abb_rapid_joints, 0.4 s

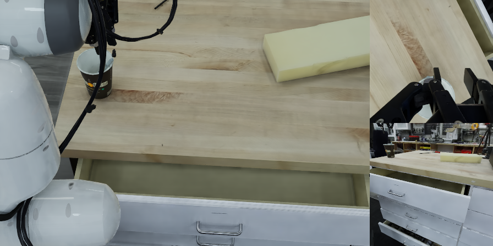R joints 40 6 -1 -117 -13 109 -52, 420 270 377, -5 -34 -94, -99 -10 8, 36. Camera -206 -460 1298, 48 39 -79, 63 -78 0
MoveAbsJ [40.4,6.1,-1.2,-116.8,-13.4,108.5,-51.8], vmax, fine, tool0;
g_MoveTo 36.5;

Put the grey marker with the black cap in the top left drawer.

MoveAbsJ [42.1,7.8,1.3,-117.2,-19.2,115.6,-56.4], vmax, fine, tool0;
g_MoveTo 35.8;
